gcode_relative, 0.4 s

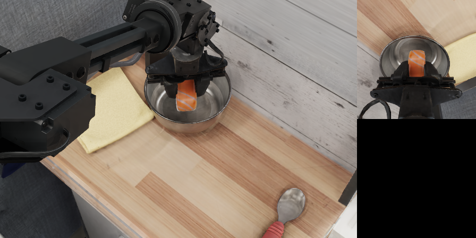R 358 92 53, 13 12 -98, -74 67 -2, 28. Camera 33 -183 591, 43 38 -82, 66 -75 0

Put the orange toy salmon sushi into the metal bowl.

G91 G1 X0.2 Y-0.5 Z-12.1 A0.0 B0.0 C0.0 S0.0
